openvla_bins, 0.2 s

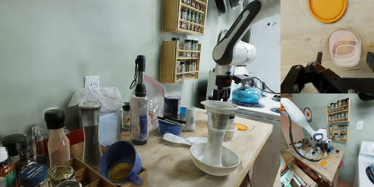R 411 73 926, -3 98 21, -75 11 -65, 76. Camera 339, 2 -98 -21

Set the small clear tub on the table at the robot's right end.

128 137 130 128 128 128 224
